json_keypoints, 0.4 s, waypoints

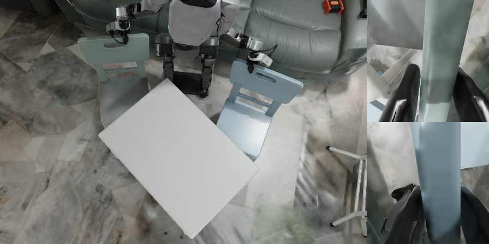R -56 -324 634, -24 -12 -96, -90 40 18, 30. L 38 355 638, -19 5 -98, 95 25 -17, 26. Camera -900 -3 2115, 33 0 -94, 10 -99 3
{"right": {"points": [-27.1, -309.2, 749.3, -34.1, -333.7, 629.5, -78.6, -313.7, 638.2]}, "left": {"points": [61.0, 349.7, 756.2, 59.9, 361.1, 634.5, 16.3, 349.8, 642.5]}}

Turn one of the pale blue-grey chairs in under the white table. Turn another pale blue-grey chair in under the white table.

{"right": {"points": [-24.7, -310.3, 750.3, -46.7, -330.1, 633.6, -64.6, -322.1, 637.3]}, "left": {"points": [64.2, 356.8, 761.9, 50.6, 368.4, 642.8, 31.6, 363.3, 646.2]}}
